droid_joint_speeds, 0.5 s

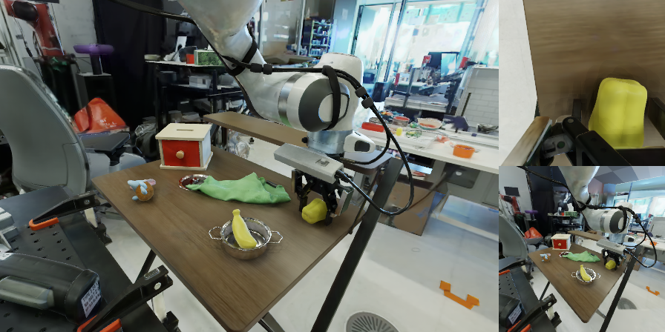R joints -11 69 3 -63 -5 133 -6, 739 -114 10, -1 0 -100, 1 100 0, 68. Camera 269 -366 360, 64 65 -41, 72 -69 4

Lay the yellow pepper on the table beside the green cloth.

[-0.01, 0.00, 0.01, 0.00, 0.00, 0.00, -0.01, 0.00]
